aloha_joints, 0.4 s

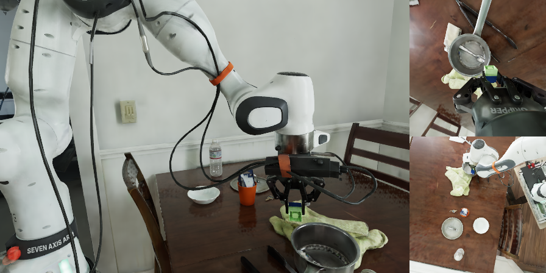R joints -38 18 -1 -122 10 145 -71, 475 -361 156, 11 1 -99, -43 90 -4, 32. Camera -102 -626 493, 69 69 -22, 70 -71 -5
[-0.656, 0.322, -0.012, -2.127, 0.179, 2.534, -1.244, 0.38]

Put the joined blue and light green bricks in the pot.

[-0.743, 0.423, 0.002, -1.973, 0.236, 2.471, -1.380, 0.00]
